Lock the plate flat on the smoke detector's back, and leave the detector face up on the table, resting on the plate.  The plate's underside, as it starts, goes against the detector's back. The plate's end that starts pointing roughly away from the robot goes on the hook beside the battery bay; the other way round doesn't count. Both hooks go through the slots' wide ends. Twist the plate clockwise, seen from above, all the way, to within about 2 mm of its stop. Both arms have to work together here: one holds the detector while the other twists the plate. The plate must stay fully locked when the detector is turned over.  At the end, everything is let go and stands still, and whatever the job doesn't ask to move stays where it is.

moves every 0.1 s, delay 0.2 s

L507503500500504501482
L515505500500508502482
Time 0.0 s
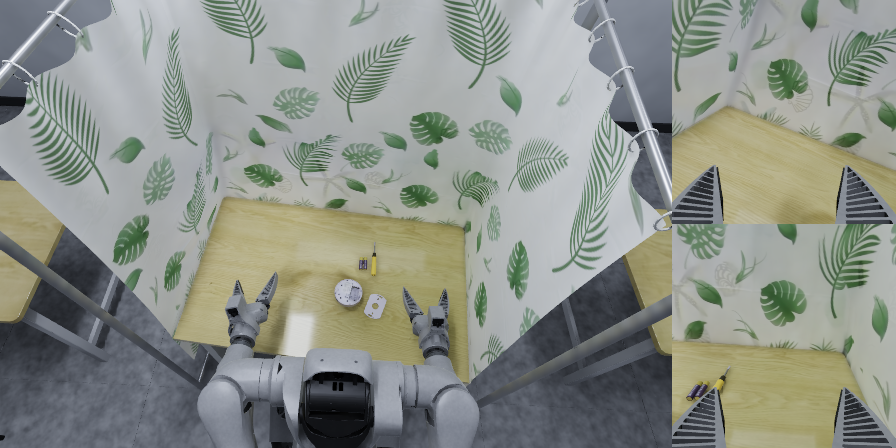C558 R574805384505537593600498495118e546761223 L440801390501535594595471510119e452762226

L529510501499516505493e454501499
L541513501499522507500e440504503
L550516501499526508500
L552518500499527507500
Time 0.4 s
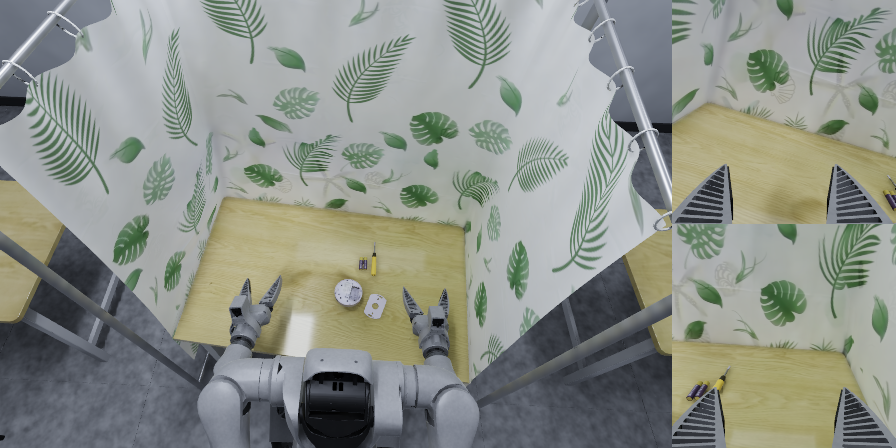C558 R574805384505537593600498495118e546761223 L448804390514536592597476495100e442763227

L552518500499528508500
L550518501499528509500
L549517502500527509500
L548517502500527509500
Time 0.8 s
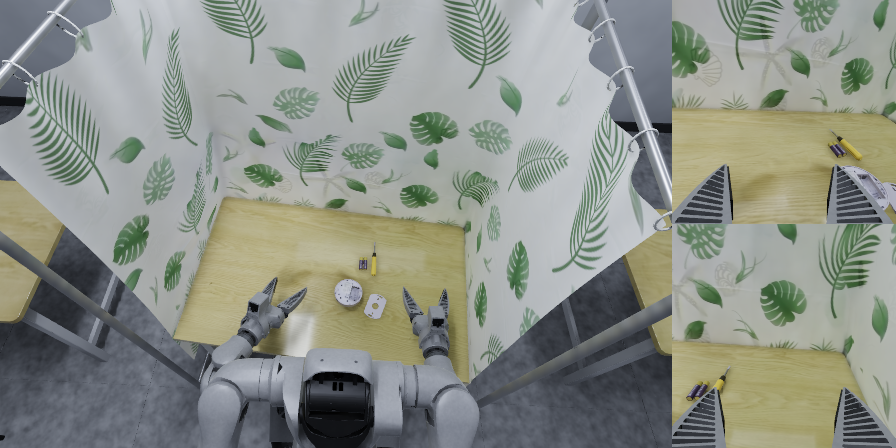C558 R574805384505537593600498495118e546761223 L469811388544540580590485459100e421768236

L549518501499528509500
L547517502500528510500
L545516504501527510500
L544517505501527510500
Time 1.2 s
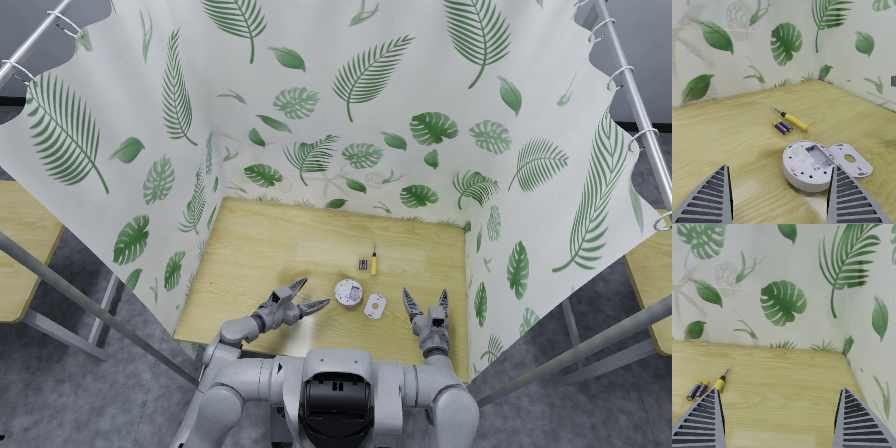C558 R574805384505537593600498495118e546761223 L491819387567547557568492427100e403776260

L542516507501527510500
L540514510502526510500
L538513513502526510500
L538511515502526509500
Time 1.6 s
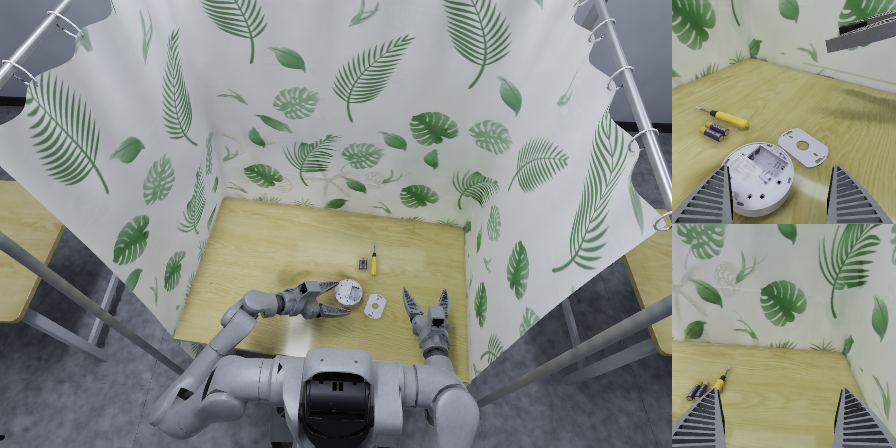C558 R574805384505537593600498495118e546761223 L513827383579556526534496406100e394779295

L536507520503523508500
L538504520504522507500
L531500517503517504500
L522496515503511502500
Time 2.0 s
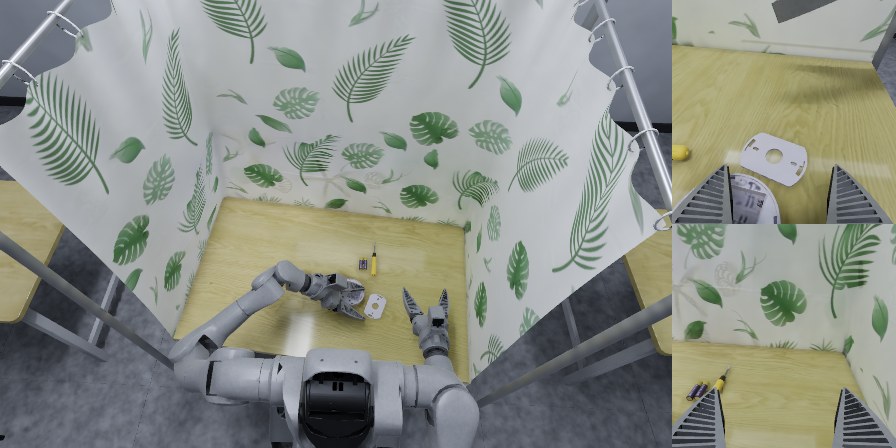C558 R574805384505537593600498495118e546761223 L530836382575566496497497400100e400777330

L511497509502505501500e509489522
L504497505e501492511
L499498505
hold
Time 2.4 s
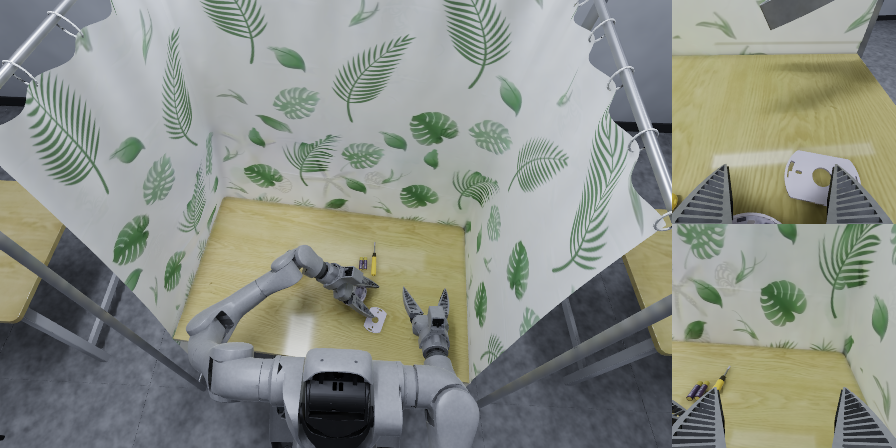C558 R574805384505537593600498495118e546761223 L537836385572568487483499401100e409774345

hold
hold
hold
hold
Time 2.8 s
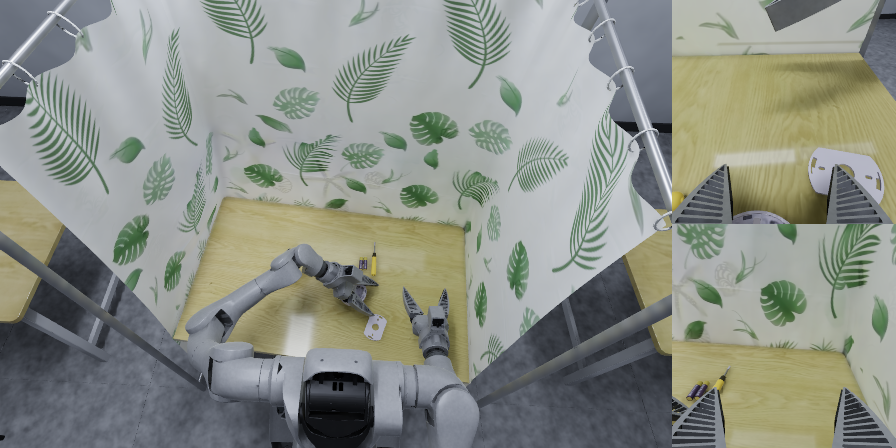C558 R574805384505537593600498495118e546761223 L537836385572568487483500401100e408773345

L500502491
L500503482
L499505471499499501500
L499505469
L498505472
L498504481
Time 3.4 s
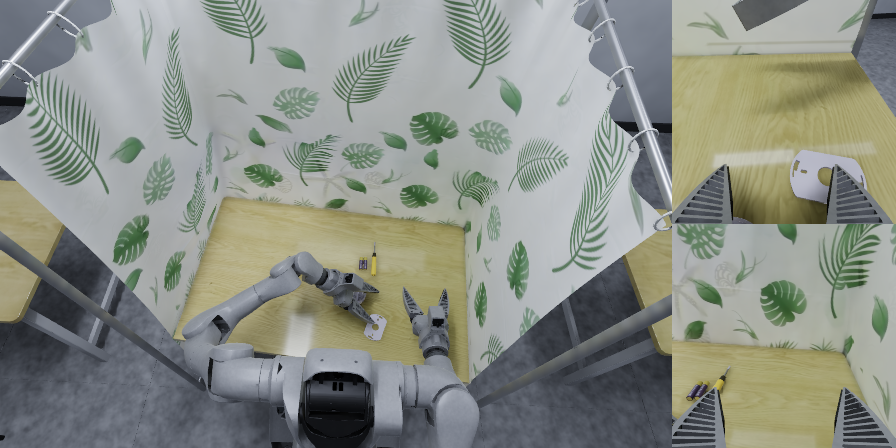C558 R574805384505537593600498495118e546761223 L538836378572568488483500401100e406774342

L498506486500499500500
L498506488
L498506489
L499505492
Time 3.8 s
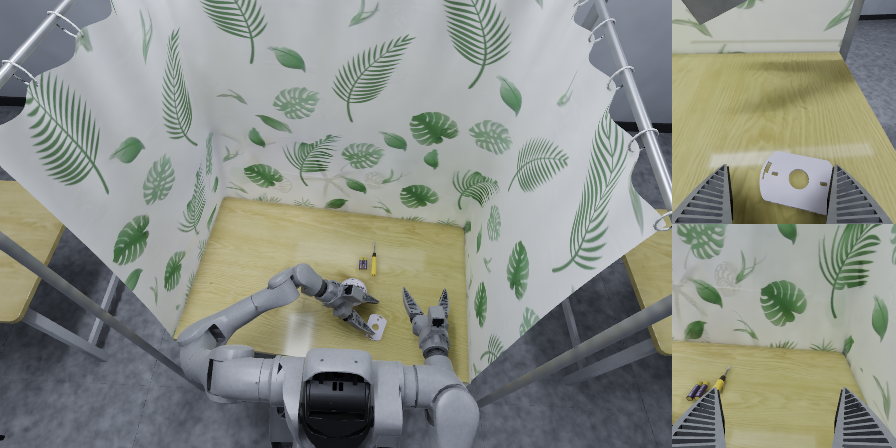C558 R574805384505537593600498495118e546761223 L537838369572568488484499401100e404776337

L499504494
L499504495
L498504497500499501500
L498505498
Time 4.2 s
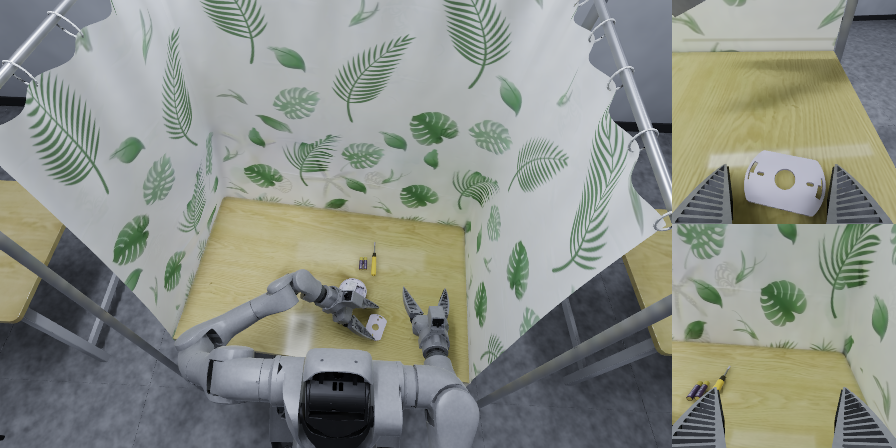C558 R574805384505537593600498495118e546761223 L537839366572568488484499401100e403777335

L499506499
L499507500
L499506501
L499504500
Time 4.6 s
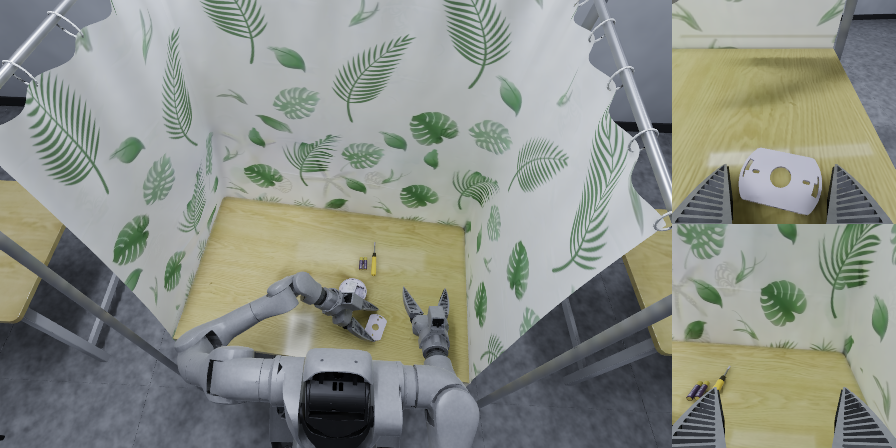C558 R574805384505537593600498495118e546761223 L537841365572568488485499401100e403777334

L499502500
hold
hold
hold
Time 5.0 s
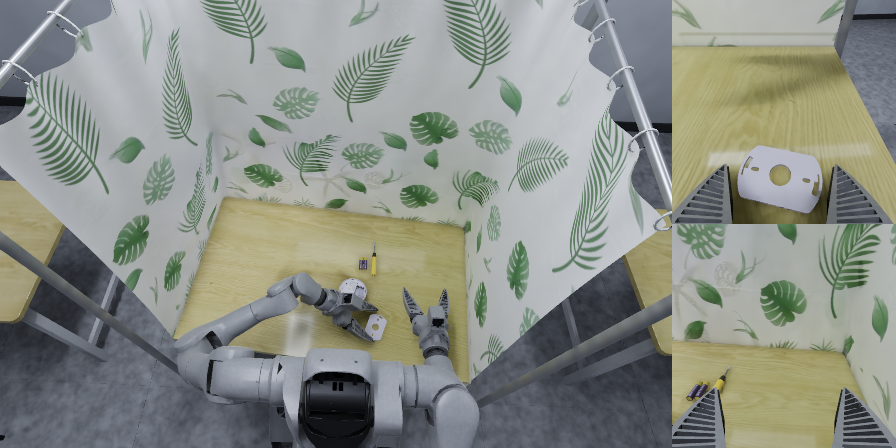C558 R574805384505537593600498495118e546761223 L537842365572568488485499401100e403777334

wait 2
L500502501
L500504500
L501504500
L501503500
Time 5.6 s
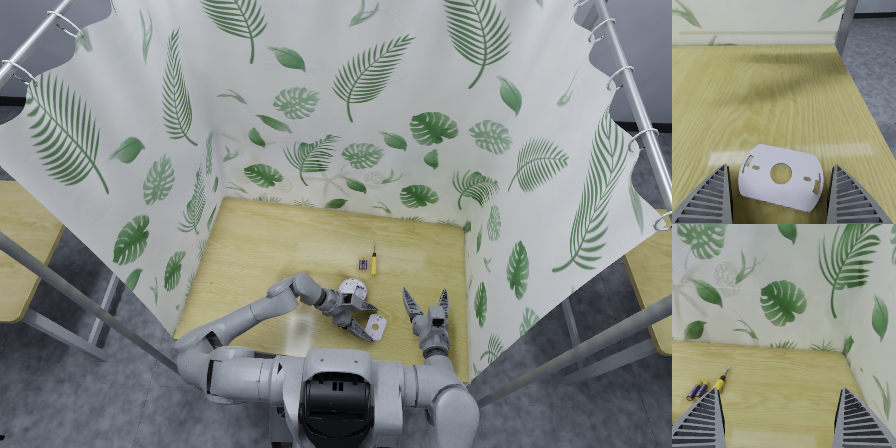C558 R574805384505537593600498495118e546761223 L537842365572569488485499401100e403777333

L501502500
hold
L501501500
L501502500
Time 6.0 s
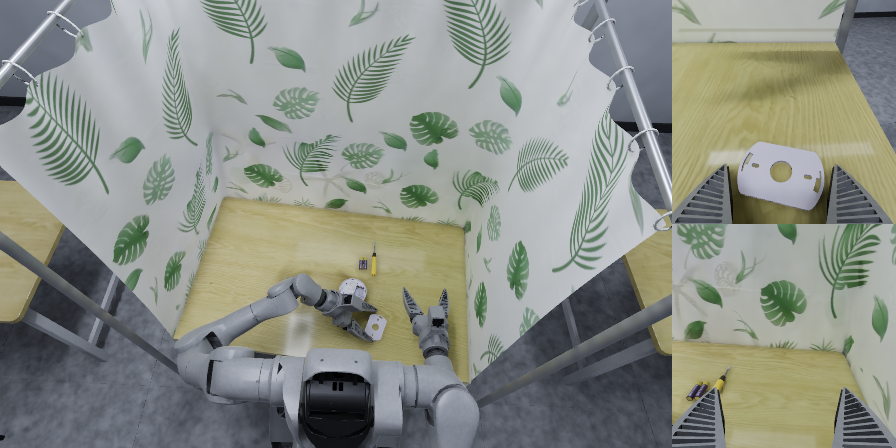C558 R574805384505537593600498495118e546761223 L536843365572569488485499401100e403778333

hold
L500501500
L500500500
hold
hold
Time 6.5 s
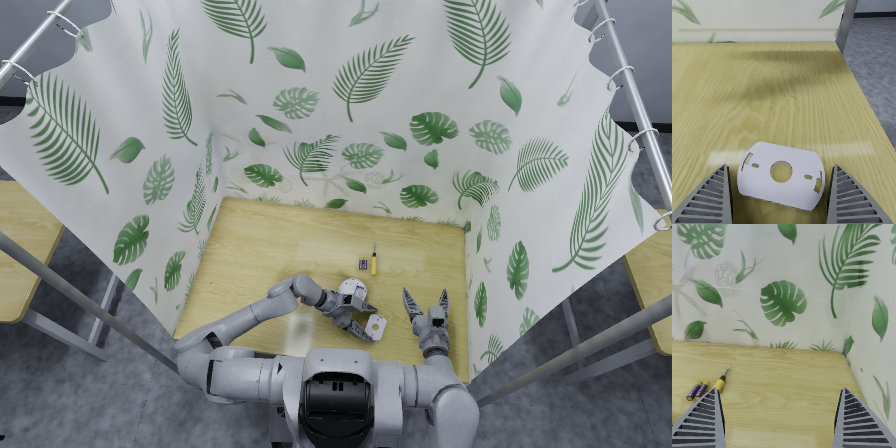C558 R574805384505537593600498495118e546761223 L537844365572569488485499401100e403778333

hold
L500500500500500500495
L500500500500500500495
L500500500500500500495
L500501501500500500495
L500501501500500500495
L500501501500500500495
